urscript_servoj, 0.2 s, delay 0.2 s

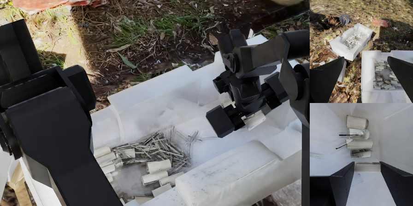R joints -20 119 70 -29 18 -15, 361 -335 48, 9 -36 -93, -13 -93 35, 44. L joints 0 69 75 -45 0 -1, 350 154 364, 77 1 -64, 2 -100 1, 86. Camera -127 209 850, 59 -35 -73, -51 -86 0
servoj([-0.3410, 2.0740, 1.2235, -0.5054, 0.3131, -0.2648]) # right
rq_move(124) # right
servoj([0.0070, 1.2125, 1.3028, -0.7822, -0.0008, -0.0106]) # left
rq_move(0) # left

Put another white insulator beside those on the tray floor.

servoj([-0.3407, 2.1061, 1.2048, -0.4534, 0.3147, -0.2632]) # right
rq_move(154) # right
